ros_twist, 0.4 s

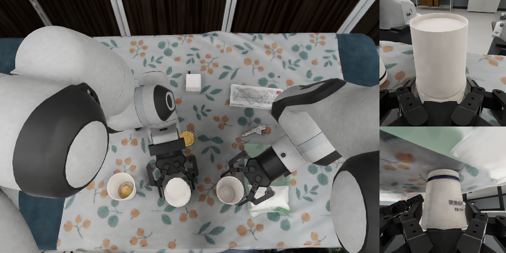R 277 -84 61, -51 72 -46, -82 -58 0, 66. L 263 64 31, -83 -28 -48, -32 95 0, 71. Camera 149 19 837, 36 3 -93, 10 -100 0

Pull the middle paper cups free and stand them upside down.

right_twist: {linear: {x: 0.000, y: 0.000, z: -0.002}, angular: {x: -0.01, y: -0.01, z: 0.00}}
right_gripper: {position: 0.066}
left_twist: {linear: {x: -0.001, y: 0.001, z: -0.002}, angular: {x: -0.01, y: 0.00, z: -0.02}}
left_gripper: {position: 0.070}
